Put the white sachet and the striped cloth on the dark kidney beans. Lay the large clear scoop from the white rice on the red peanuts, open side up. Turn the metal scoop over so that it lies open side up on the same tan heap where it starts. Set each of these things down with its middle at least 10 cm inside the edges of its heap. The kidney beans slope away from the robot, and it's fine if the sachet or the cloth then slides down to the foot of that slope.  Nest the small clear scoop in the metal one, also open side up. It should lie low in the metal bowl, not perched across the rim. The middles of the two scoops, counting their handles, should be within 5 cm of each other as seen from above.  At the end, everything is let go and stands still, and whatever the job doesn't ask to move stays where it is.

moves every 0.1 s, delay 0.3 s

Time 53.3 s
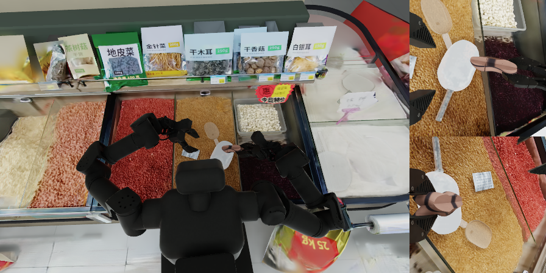C559 R546779395440570538554502584027e616743295 L489763396559580509492516402065e386723342

R559523492494521501490
R554523492495520501490
R551522492496518501490
R545522492496516501490
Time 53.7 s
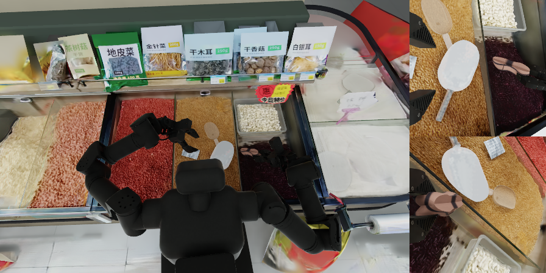C559 R570787392452573548577509563027e610746280 L489763396559580509492516402065e386723342

R542522493496515500490
R536522493497513501490
R533521494497512501490
R528521495498510500490
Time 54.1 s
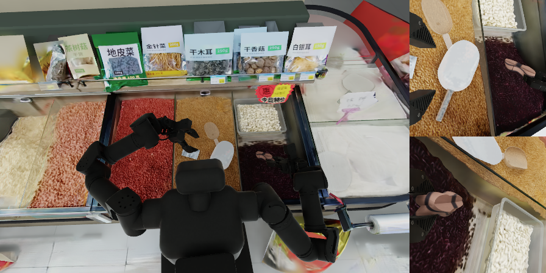C559 R590796389463575554590513542027e604748273 L489763396559580509493516402065e386723342

R524520496499508500490
R516520497499506501490
R512519497498505501490
R507516499
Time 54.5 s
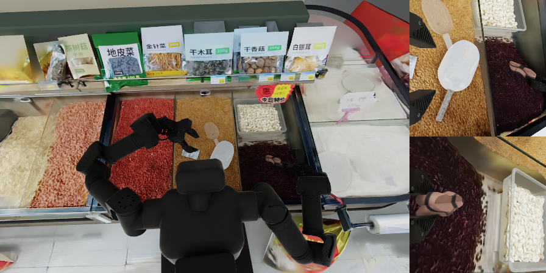C559 R601803387471577557595515528027e601750270 L489763396559580509493516402065e386723342

R504513500
R501508500500501500536
R500503500500500500536e496504500
R499500500500500500531
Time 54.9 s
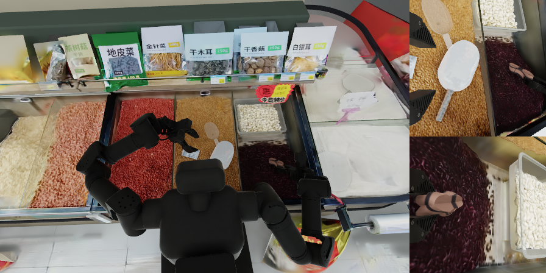C559 R607810386474578557596516521027e599752270 L489763396559580509493516402065e386723342

R498500500500500500513
hold
hold
hold
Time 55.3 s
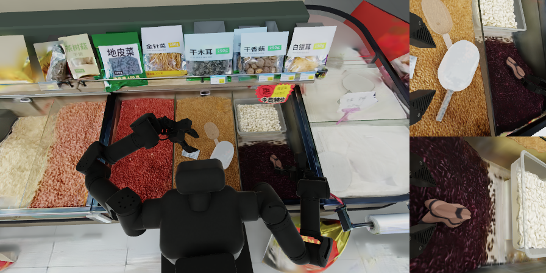C559 R607812385474578557596516521058e598753270 L489763396559580509493516402065e386723342

hold
hold
hold
hold
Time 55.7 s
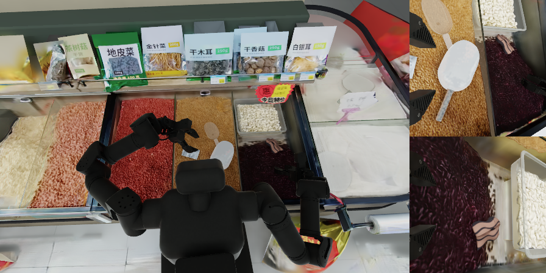C559 R607812385474578557596516521061e598753270 L489763396559580509493516402065e386723342

hold
R502492498
R503484496
R509475494
R512470494
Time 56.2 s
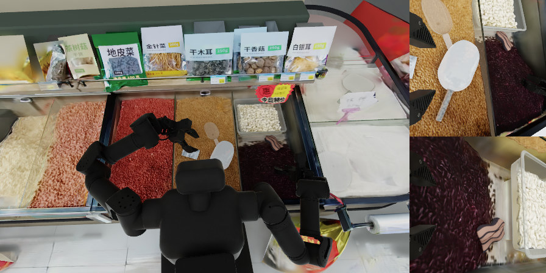C559 R607812385474578557596516521061e598752270 L489763396559580509493516402066e386723342

R523463496500501498500
R529459499
R542458506501502497500
R551461511501503496500
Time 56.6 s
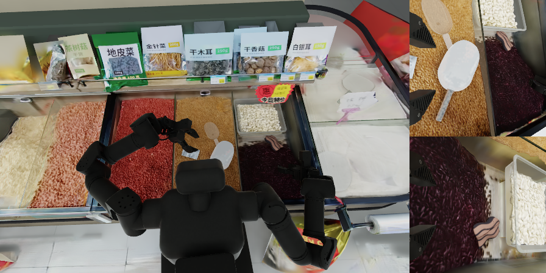C559 R610802383474578557596517521061e601750270 L489763396559580509493516402066e386723342

R558468516501503496500
R560473520500503496500
R563483523500504495493
R563489526500504494493
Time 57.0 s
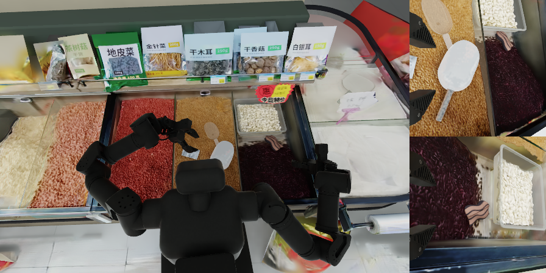C559 R627787386479578558597513519061e610743275 L489763396559580509493516402066e386723342

R560502526499505494491
R558509527499506494494
R553523526498507494493
R548532526497507493495
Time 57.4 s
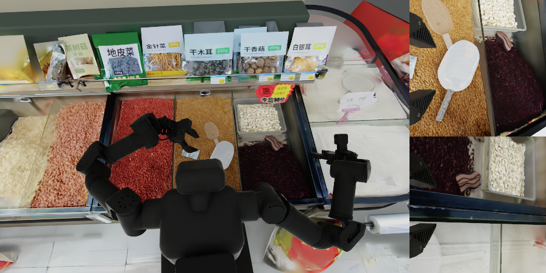C559 R653781395488580559599505513055e619735286 L489763396559580509493516402066e386723342

R534539524497506494495
R525539522498505495500
R514534518498503498500
R508527516499501499500
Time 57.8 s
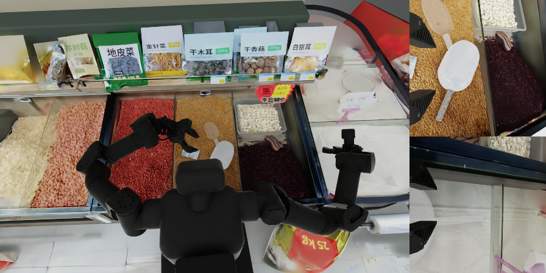C559 R674791406502582558600495504048e623732299 L489763396559580509493516402066e386723342

R504517513
R502513509
R502505505
R502500502
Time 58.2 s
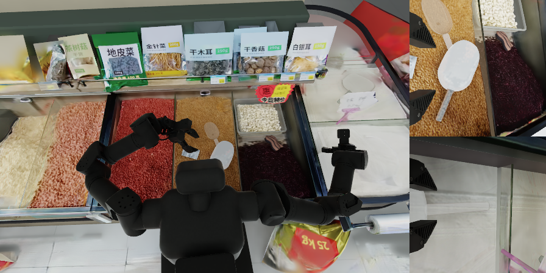C559 R679804412506583556600492501046e622732310 L489763396559580509493516402066e386723342

R502498500
R502499500
R502499500
hold
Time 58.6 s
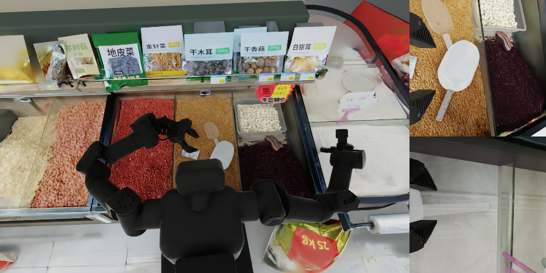C559 R679806414506583556600492501046e622733313 L489763396559580509493516402066e386723342

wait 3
R502504503500499499500
R503508507501498498500
R503514510501497498500
R502517512501497499500
R501517511
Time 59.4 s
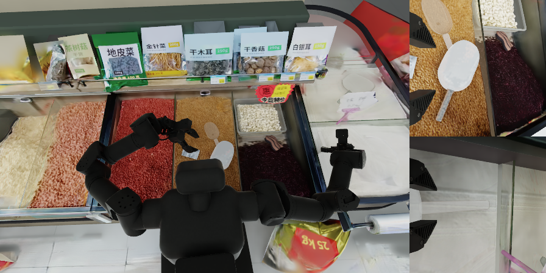C559 R680806415507582556600491501046e622733313 L489763396559580509493516402066e386723342

R500515511501499500500
R499512510
R498511507
R498508506501499501500
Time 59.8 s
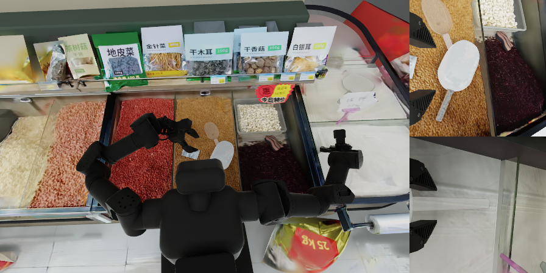C559 R683812418508582557599488504046e620734320 L489763396559580509493516402066e386723342

R498507506
R498506504
R497504504
R498503502500500500460
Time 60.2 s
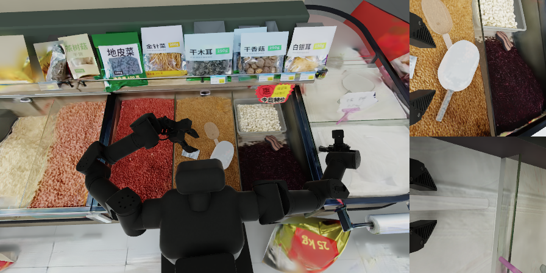C559 R683816422507581559599487506046e617735327 L489763396559580509493516402066e386723342

R498503501500500500460
R498502501500500501464
R498502500500500501478
R498502500500500500478
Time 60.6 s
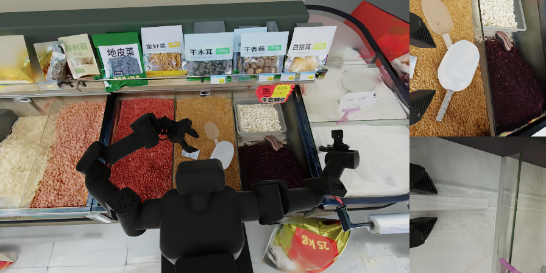C559 R683817423507581559599487505037e616735330 L489763396559580509493516402066e386723342

R498502500500500500478
R498501500
R498501500
R498501500
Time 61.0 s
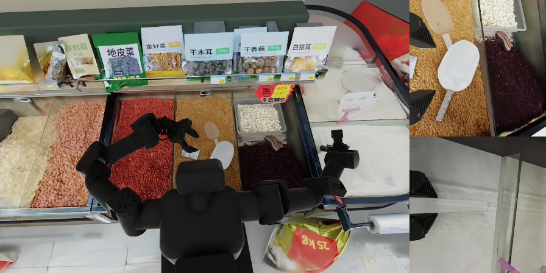C559 R683817423508580559599487505023e616735330 L489763396559580509493516402066e386723342

hold
hold
hold
R503494499
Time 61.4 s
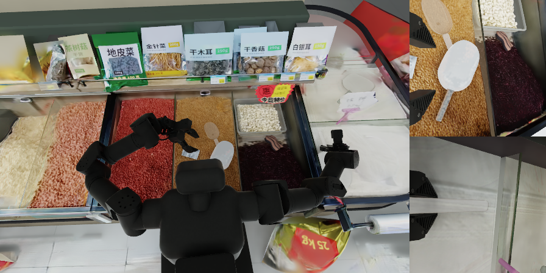C559 R683817423507580559599487505023e616735330 L489763396559580509493516402066e386723342

R507487499
R512473499499498500490e507487500
R515461500500497499490
R511452498500495498490
R503450495499492498490
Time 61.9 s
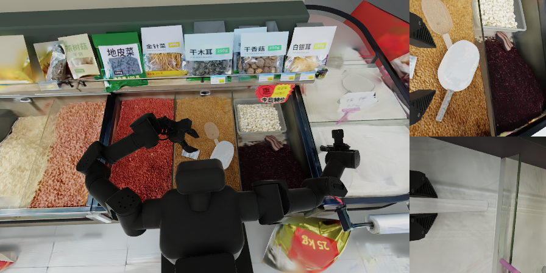C559 R683817422506581558599488505023e616734329 L489763396559580509493516402066e386723342

R494453491498489497490
R486457489498488497490
R475462487498486497490
R468465486498485497490
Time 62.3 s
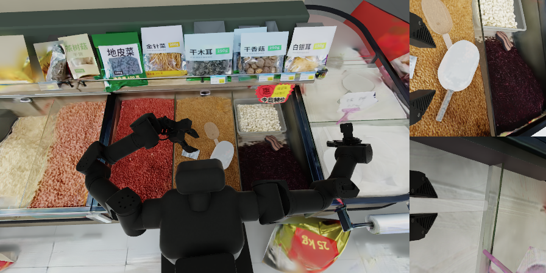C559 R685801421502582558599489513023e621728325 L489763396559580509493516402066e386723342

R458468486498483498490
R451470487498483498490
R445474489499484499490
R440477491499484499490
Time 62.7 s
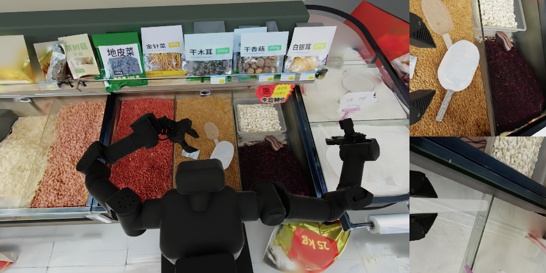C559 R672784416490583555593488534023e626722310 L489763396559580509493516402066e386723342

R437484493500485499490
R434486496501486499490
R433491498501488500490
R432493501501489501490
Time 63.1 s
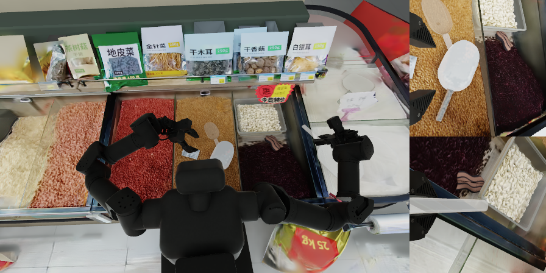C559 R648775411479584549583489555023e626724301 L489763396559580509493516402066e386723342

R430497502502490501490
R430499503502491501490
R429500503502490501490
R430500504503490501490
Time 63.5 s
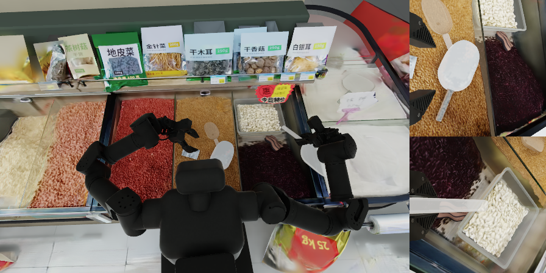C559 R625773410471584546575490566023e625727297 L489763396559580509493516402066e386723342

R430501504504489501490
R430501503504488500490
R430501502504488500490
R431500503504487499490
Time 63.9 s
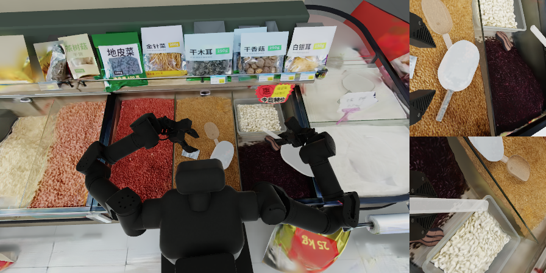C559 R593774411462582544565490575023e624730300 L489763396559580509493516402066e386723342

R432501502504486499490
R433500501505485499490
R435500500505485499490
R439499500505485498490
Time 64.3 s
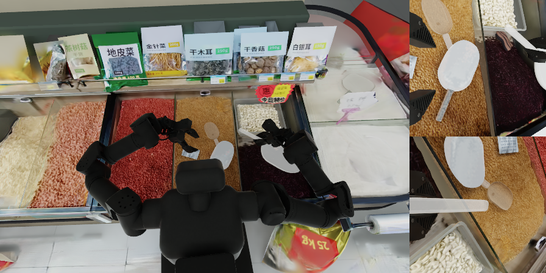C559 R565776412455580541552487584023e623732307 L489763396559580509493516402066e386723342

R442498500505484498490
R442497499505484498490
R441496499505483498490 L497502503500498500500
R439496498506482498490 L493503506500496499500
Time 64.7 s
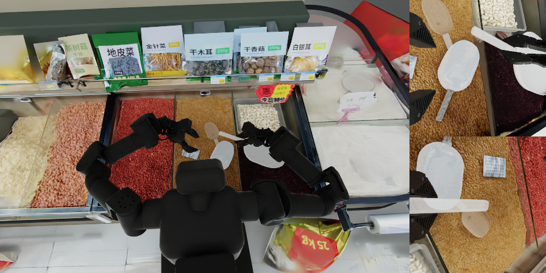C559 R540777411448578535534482592023e621731320 L489763396559580509493516402066e386723342

R442495499506483498490 L488505511500493498489
R444496497505483498490 L485506515500491498489
R453495498505485498490 L485506514500490498485
R462496499505488498490 L486505513500491498490
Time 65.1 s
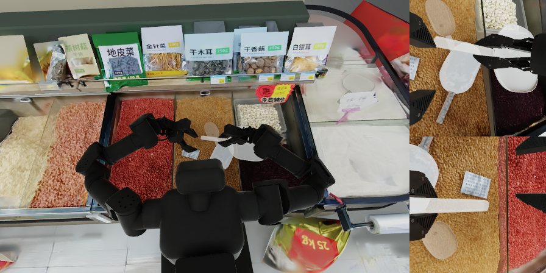C559 R516778410443578526511475596023e613735334 L487764397559580511497516401065e385724341

R474496501504491498490 L490504509501493498494
R480497500503493499490 L492503507501495499500
R491497502502497499490 L496501502
R498498501
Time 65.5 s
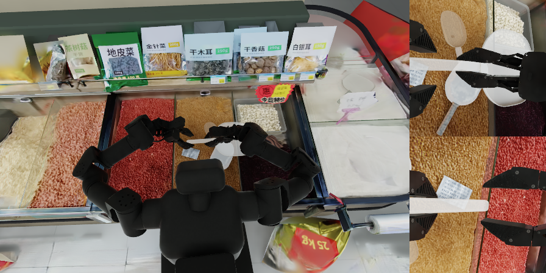C559 R498777408441578519491470595023e604738345 L481766403559578519510517402050e383726337

R501498503
R501498503
R501498503
R502499503
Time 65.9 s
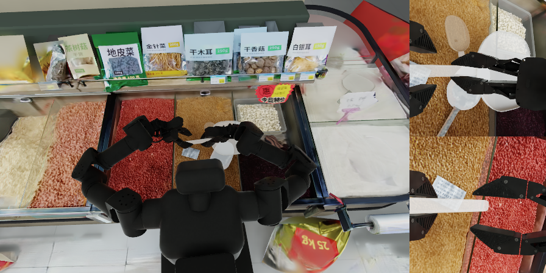C559 R494777408441579517487469594023e601738347 L480767404559578522513517402049e382727336

R502499502
hold
hold
hold
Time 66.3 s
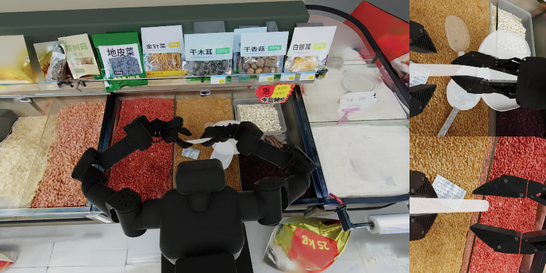C559 R495776408441579518487469594023e601738348 L480767404559578522513517402049e382727336

hold
L507507502
L513514504499500499500
L516519503
L514519504
L512515503
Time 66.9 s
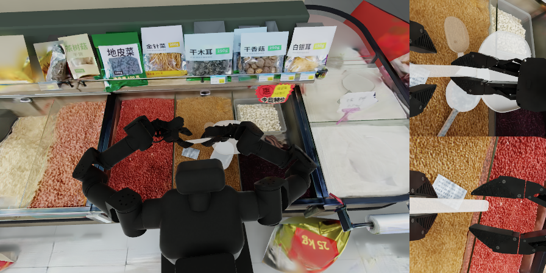C559 R495776408441579518487469594023e602738348 L481768405559577522513518402049e383727336

L509512502
L505507501500500500460
L503503500500500500460
L502501500500501500460
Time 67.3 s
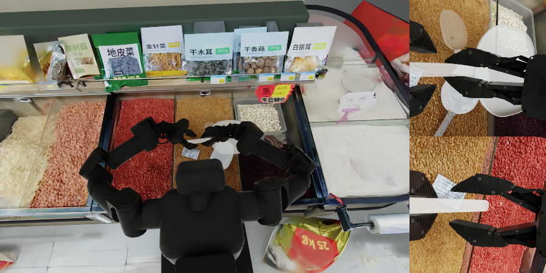C559 R495776408441579518487469594023e602738348 L486774406560577521513517402049e387731339

L501501501500501500479
L501501501500500500479
L500501500500500500479
hold
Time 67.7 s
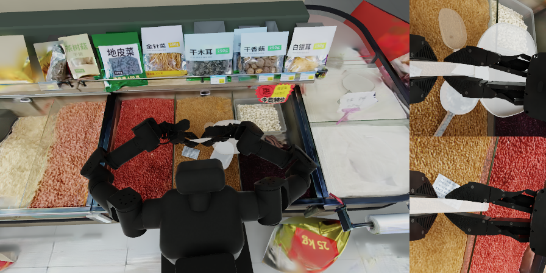C559 R495776409441579518487468594023e602738347 L487775406560577521513516402022e387732339

R499500499
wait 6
R499500499500500501535
R499500499500500501535
R501500500500500500531
R502502502500500499513 L501498501
R506497501 L501498501
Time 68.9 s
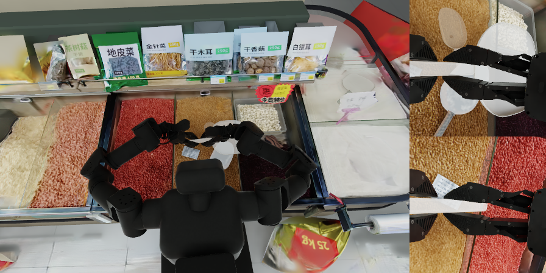C559 R494776408440578518487468594034e602738347 L487776406560577521513516402022e387732339

R508491499 L501498501
R512485498500501501500 L494502503500496499490
R515483498 L486506506501492499490
R517488498499503505500 L474514507500486498490
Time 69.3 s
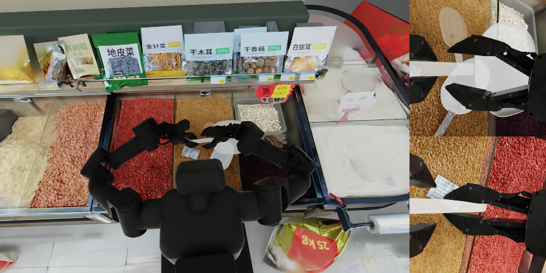C559 R495775408441578517486469594056e602737347 L487776406560577521513516402022e387732339

R516493498498504508500 L469517508500483497490
R511510498495506510507 L459521507500478496490
R504523500494508511507 L455521506500475495490
R497538498490510510518 L451522503500475495490
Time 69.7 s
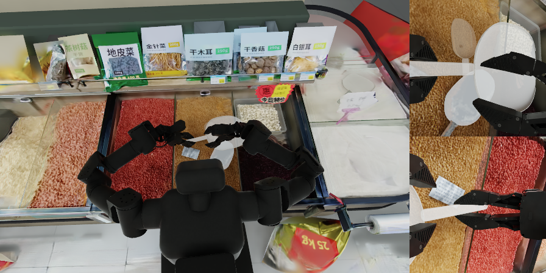C559 R499769407438576518489468594056e606735344 L482778409559576529524517405022e385734335

R491543496488511509515 L451520501500475495490
R484543494487510507522 L451519497500475494490e491513453
R482541495487510505515 L451517495501475494490e493512452
R480537496488508504517 L451517492501474493490
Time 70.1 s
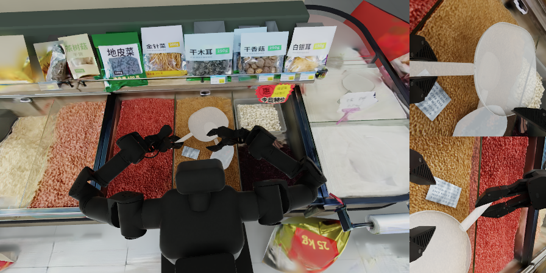C559 R500778407428567520506477597068e608742334 L461787413548572551561515422022e378739318

R480533496490506502511 L450517491501474493490
R481527499493504501507 L450518488501475494490
R482521500496502501500 L450518486501476494490
R487516503 L453517484501478493490
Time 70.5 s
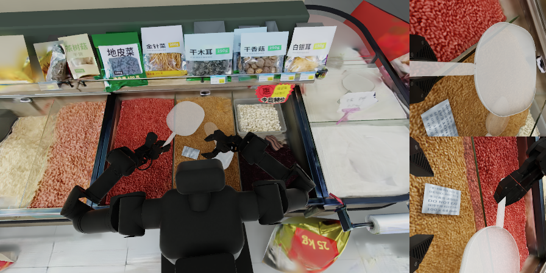C559 R493793406426565519520494598089e601752332 L441793413532566568587509451022e374742299

R489511502 L454518483501479494490e508507461
R495506502 L461519484501482495490e512512466
R498502501 L468518486501485495490
Re496503498 L479517491501490497490
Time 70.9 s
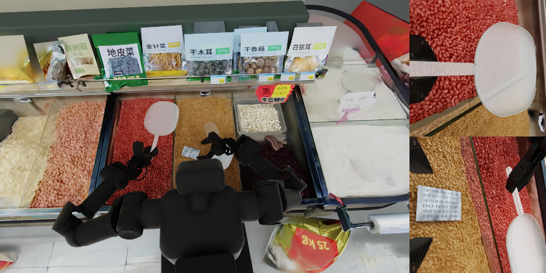C559 R486801406426565517522500597093e594756333 L421799408513562577598501483022e373740284

Re496503498 L487516494501494499490
L496510497
L500504498
hold
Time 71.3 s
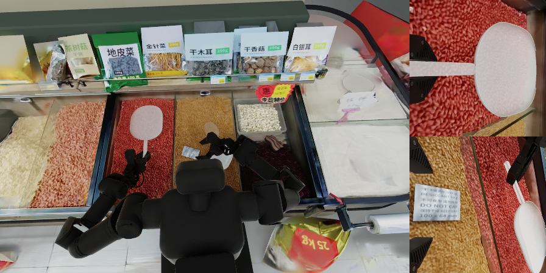C559 R485802406426565518522499597093e593757333 L409806404501560580600496501022e377744275

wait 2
R496504501500502498500 L501505499
R490507501500504497500 L501510498499500501490
R482508500500503497500 L501516497
R481511501501502497500 L501515499
